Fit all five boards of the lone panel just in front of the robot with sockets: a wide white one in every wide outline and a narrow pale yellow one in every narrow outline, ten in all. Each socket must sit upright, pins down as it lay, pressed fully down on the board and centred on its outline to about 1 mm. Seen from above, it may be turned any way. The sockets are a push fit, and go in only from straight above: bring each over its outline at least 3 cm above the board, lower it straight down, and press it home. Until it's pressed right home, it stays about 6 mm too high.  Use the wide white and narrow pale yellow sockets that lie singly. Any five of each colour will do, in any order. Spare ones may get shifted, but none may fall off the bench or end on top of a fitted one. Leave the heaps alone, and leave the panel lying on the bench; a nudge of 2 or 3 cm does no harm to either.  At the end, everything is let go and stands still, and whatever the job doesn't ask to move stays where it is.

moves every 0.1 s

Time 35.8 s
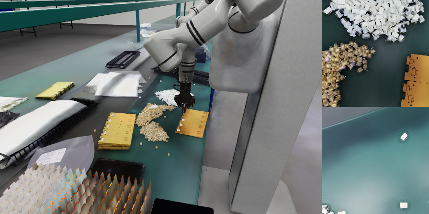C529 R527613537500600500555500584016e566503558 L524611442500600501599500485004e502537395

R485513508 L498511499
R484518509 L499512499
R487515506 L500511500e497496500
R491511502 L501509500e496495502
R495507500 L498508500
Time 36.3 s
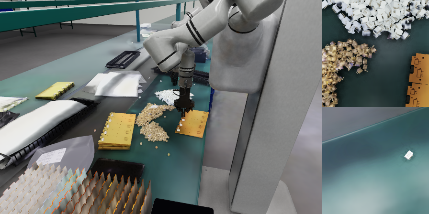C529 R521619540500600500555500584016e563509557 L524616442500600501599500485004e502537394

R499505500 L499509500
R499502500500500500484 L500509500
R500501501500500500484 L501507500
R500501501500500500492 L501504500
R500500501500500500492 L501502500e498497502
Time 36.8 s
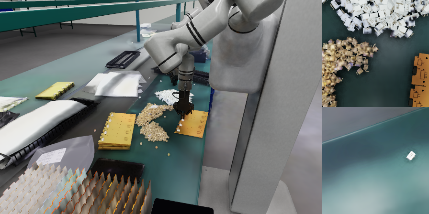C529 R521620540500600500555500584008e562509556 L523619442500600500599500485004e502537394

R501500500500500500492 L501500500500500500514e496495503
L500497500500500500509
L500498499500500500506
hold
hold
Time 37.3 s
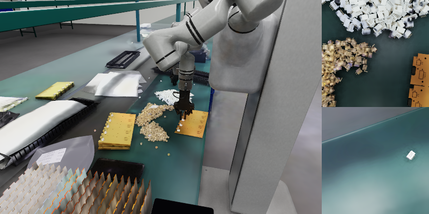C529 R521620540500600500555500584008e562509556 L523618442500600501599500485013e501535394

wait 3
R500494500 L500495500
R500489500 L500490500
R499481488500495500492 L494485491500504500500
R499476476500489500492 L487482481500507500500
R499480456500480501492 L475486463499512500500
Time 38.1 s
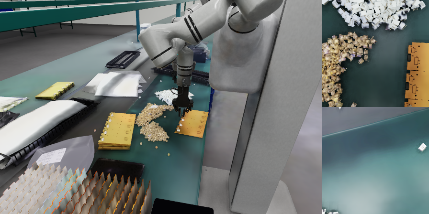C529 R522614535501600499548500588008e562505557 L522613438500600501598500480013e498532391

R500486443500474501492 L467491450499516500500
R501493432500470500492 L463497443499515501500
R501496432500470500492e462523477 L463500442500515501500
R502498428499469500492e460527469 L464501441500516500500
R503499428499469500492 L463501440499515500500
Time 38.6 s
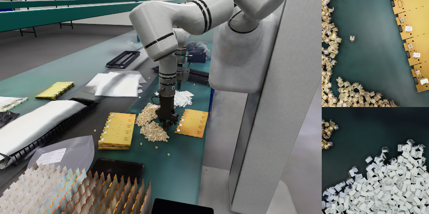C529 R523610503500600501500499600008e545512548 L505611411500600501584500446013e497518360

R504500427499469500492 L464502442499514500500
R503500428499469501492 L466502445499513501500e522476460
R504500428500469500492 L476501461500508501500e517487474
R505499428500469500492e471516433 L487501476500504500500
R506499430499470500492e480514434 L494500491
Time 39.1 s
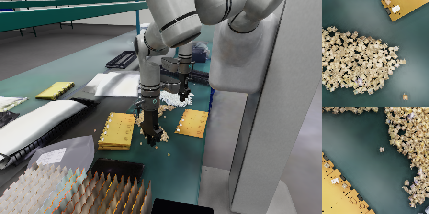C529 R525610464500600500443500582008e525520517 L491611388500600500570500429013e505508343

R507500433499473500492 L497500497
R505500453500481500492
R505499470500488500492
R502499487500495500492
R501500495
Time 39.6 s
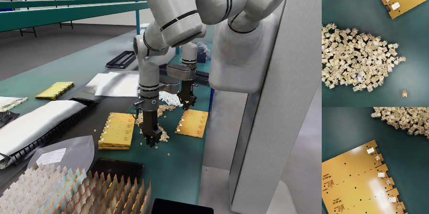C529 R527610447500600500425500566008e521521499 L490612388500600500570500429013e505507342

hold
hold
hold
R501503499 L504504504500501500500
R501507498 L508508508500502500500
R501511499 L514514512500504499500
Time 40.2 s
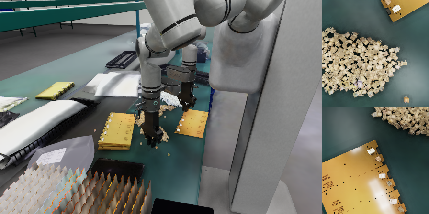C529 R527612446500600500424500566008e522522498 L492614390500600500569500428013e505510343

R501512500 L514518514500504499500
R500510500e499498496 L511515512500503500500
R500509499e498495496 L507511508
R499508500 L504507504
R500509500 L503506501
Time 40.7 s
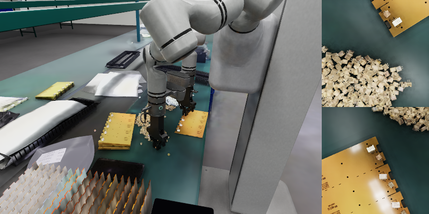C529 R527617446500600500424500565008e522522497 L495620394499600500567500426013e504515346

R500508500 L501503500500501500487
R500507500 L502501501500501499487
R500504500 L501501501500500499495
Re498496497
R501499500501500500514e497494497
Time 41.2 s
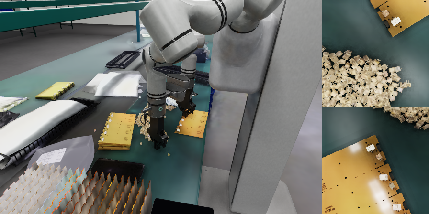C529 R527619446500600500425500566009e522522497 L496620393500600500567499426004e504516346

R500497500501500500509
R500498500500499500506
R502500498
hold
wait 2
R500495501 L500494501
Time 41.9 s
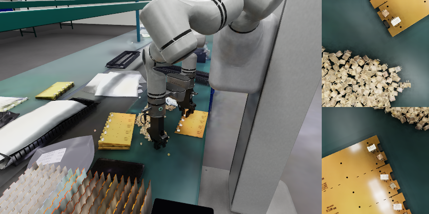C529 R527618446500600500424500565016e521521497 L496620394500600500566499425004e504516347

R500490501 L500488501
R497485511500502500500 L503481507500497500496
R495482522500503500500 L507477512499495500496
R491485542500506500500 L514480526500492500496
R489490556500508500500 L520486534500488500496
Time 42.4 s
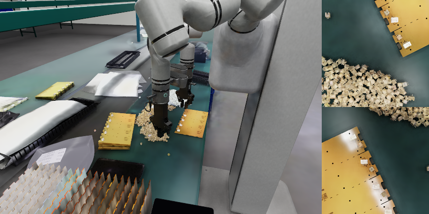C529 R525611458500600499427501569016e522516509 L500611402500600500575500434004e500515352

R487496565501509500500 L523493541500489500496
R488498565501510500500 L523496542500489500496
R489499565501510500500 L524498543500489500496e494529545
R489500565500510500500 L525499543500488500496e498529547
R489501566500510500500e538492548 L525500543500487500496
